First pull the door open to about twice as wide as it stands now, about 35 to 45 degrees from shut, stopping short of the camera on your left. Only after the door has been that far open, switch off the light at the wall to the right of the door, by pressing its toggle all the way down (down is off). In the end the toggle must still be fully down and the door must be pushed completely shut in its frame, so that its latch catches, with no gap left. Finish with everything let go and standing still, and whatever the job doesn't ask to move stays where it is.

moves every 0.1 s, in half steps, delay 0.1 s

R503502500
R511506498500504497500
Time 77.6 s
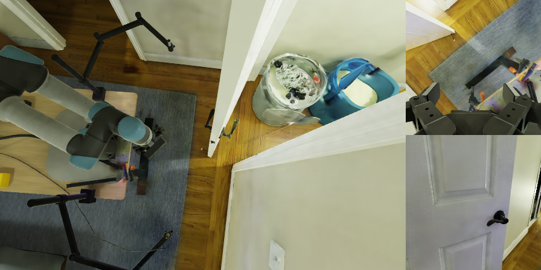C580 R447755286502600500430502429085

R523510499499506494500
R537518499499510492500
R548526502498514489500
R558532501498518486500
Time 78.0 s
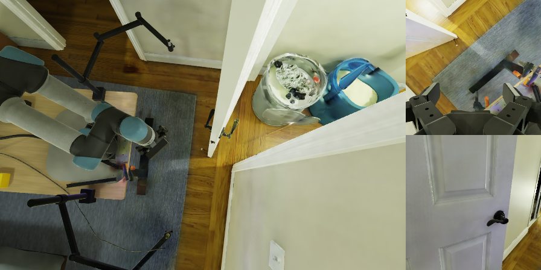C580 R452757286507600499427504432085

R564536506499520484500
R572540509498522482500
R576542514499524480500
R579544519502526477500
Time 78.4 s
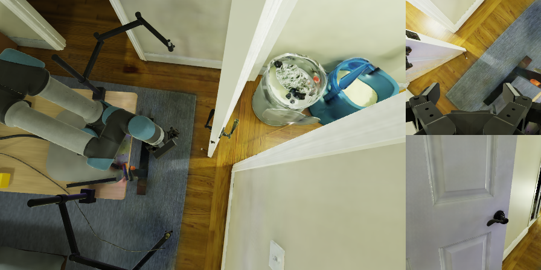C580 R465762286518598496419512442085

R578546525504526476500
R577548532508528474500
R574546537510528472500
R569544544512528472500
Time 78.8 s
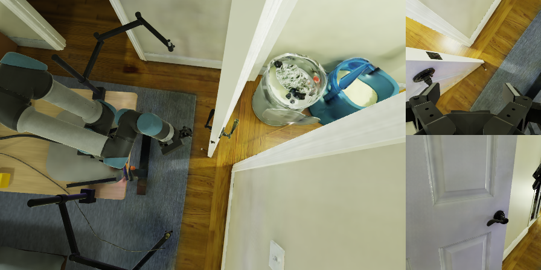C580 R480769290533594494414528457085

R563542549515526472500
R557542555518526471500
R549540559521524471500
R540536562522524472500
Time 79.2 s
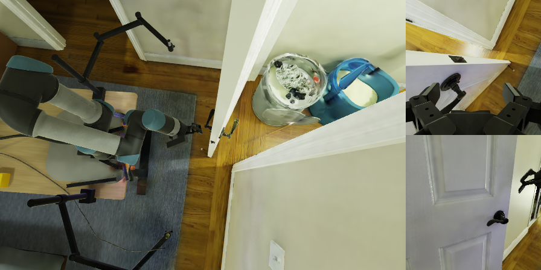C580 R492776299550586495416548476085

R530532565524522473500
R523528565526520474500
R516526565526518477500
R508522562526516477500
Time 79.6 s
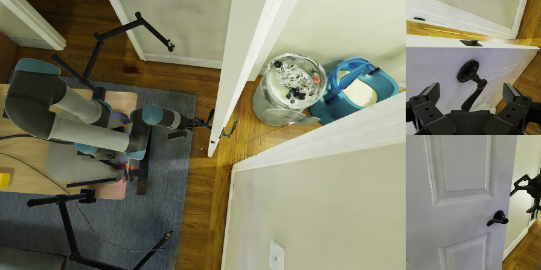C580 R498780310565576499424565496085

R501520562527514480500
R494516557525512481500
R490514552523510484500
R488510545521508488500
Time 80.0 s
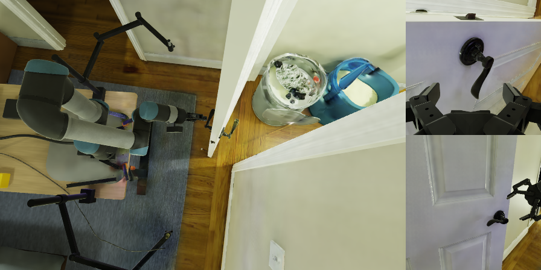C580 R499782320575566505435574514085

R488510538520506489500
R488508531516504492500
R491508523512502494500
R491508516507502497500
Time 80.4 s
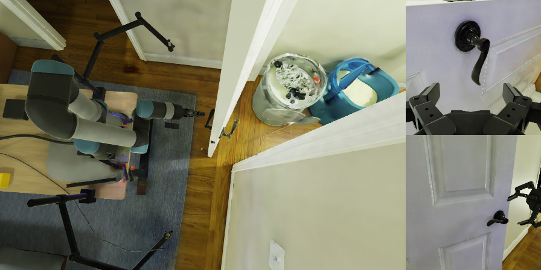C580 R498783327580559509441577525085

R494508508
R495508504
R496506502
R496506502
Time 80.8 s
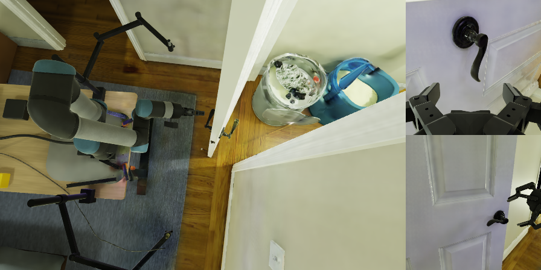C580 R497783328581558509442577527085

R496506502
R497504500
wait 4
R522512503
R569544509
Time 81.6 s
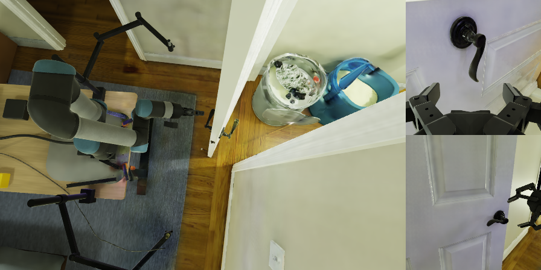C580 R497784328581558509442577527085

R606576516
R596578516
R550542508
R515510503
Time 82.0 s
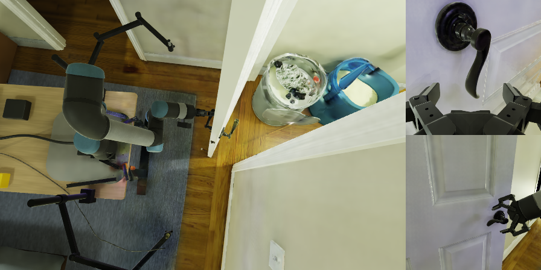C580 R512795330581558509441576527085

R503496500
hold
R503496500
R503496500
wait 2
R500498500500500500460
R500500500500500500460
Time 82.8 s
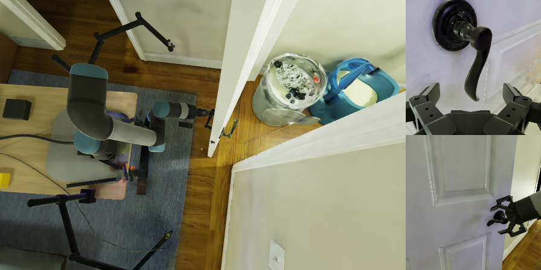C580 R513796331581558509442577527085

R500500500500500500460
R500500500500500500460
R500500500500500500460
R500500500500500500460
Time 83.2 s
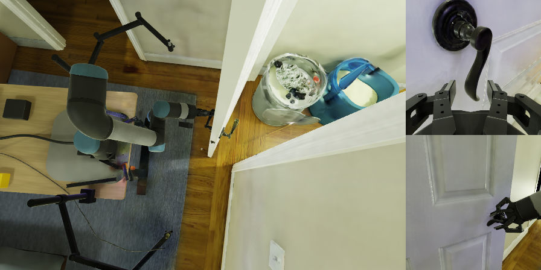C580 R513796331581558509442577527037

R500500500500500500470
R500500500500500500484
R500500500500500500483
R500500500500500500483
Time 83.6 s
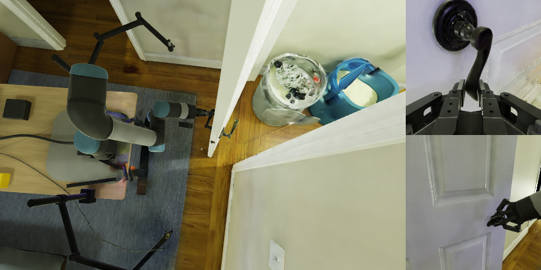C580 R513796331581558509442577527017

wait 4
R497500500
R494500501
R489500505
R484500508500502500490
R478502511500504500490
R474502513500506500490
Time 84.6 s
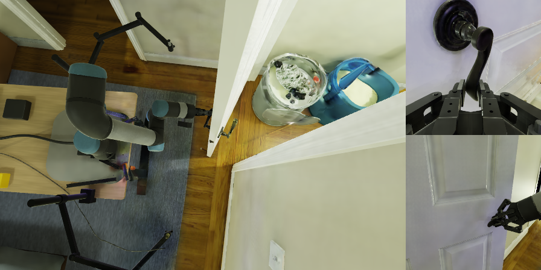C580 R511796332581558509442577527017

R471502516499506502490
R470500518499506502490
R469500517500506500490
R467502519
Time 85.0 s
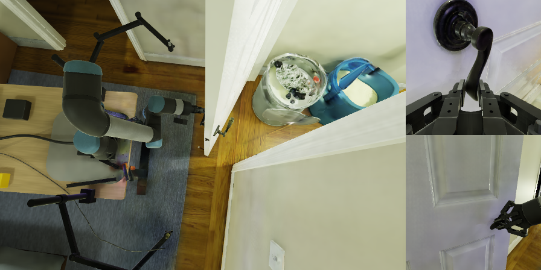C580 R507796334581558505443577529017

R478502514500504500490
R479502512
R478500514502504501490
R470500518502504501490
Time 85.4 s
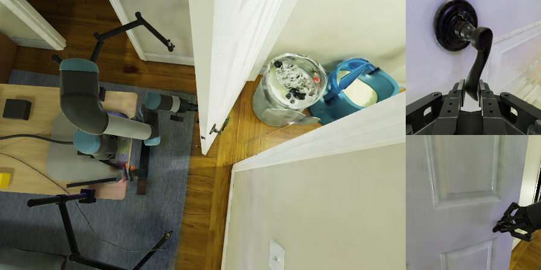C580 R503796337581558503444577531017

R470500518500506500490
R478502514
R480502515500504500490
R477500516500504500490
